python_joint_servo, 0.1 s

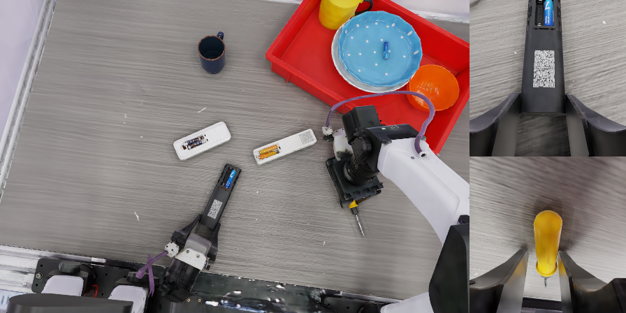R joints 14 109 64 -53 1 -9, 245 -252 12, -14 -5 -99, 40 -92 -1, 27. L joints -90 110 13 62 -70 -34, 152 59 17, 94 -28 -21, -29 -96 0, 40. Camera 145 1 756, 22 2 -98, 13 -99 0
right.servo_j([0.238, 1.904, 1.113, -0.924, 0.017, -0.164])
right.gripper.move(0.027)
left.servo_j([-1.570, 1.926, 0.227, 1.080, -1.219, -0.587])
left.gripper.move(0.040)

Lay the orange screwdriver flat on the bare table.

right.servo_j([0.232, 1.863, 1.164, -0.988, 0.016, -0.155])
left.gripper.move(0.026)
